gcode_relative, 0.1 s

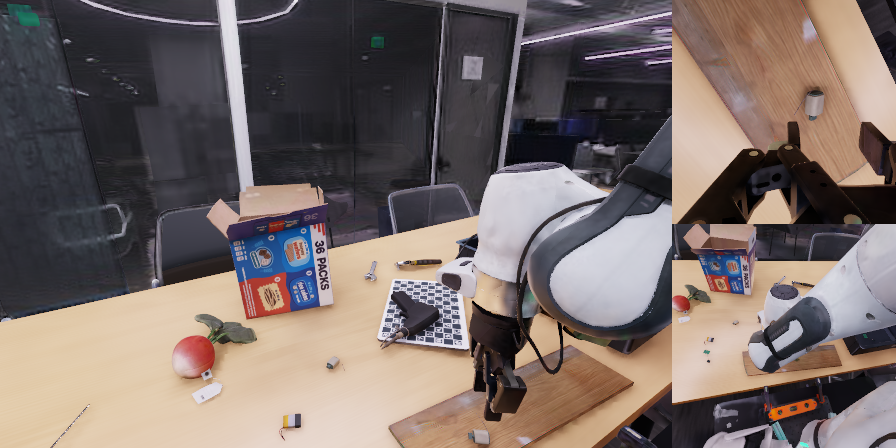R 327 108 97, 0 0 -100, -82 57 0, 50. Camera 106 480 506, 83 -46 -32, -49 -87 -2

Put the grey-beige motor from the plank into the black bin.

G91 G1 X-0.2 Y-0.4 Z-2.2 A0.0 B0.0 C0.5 S49.0
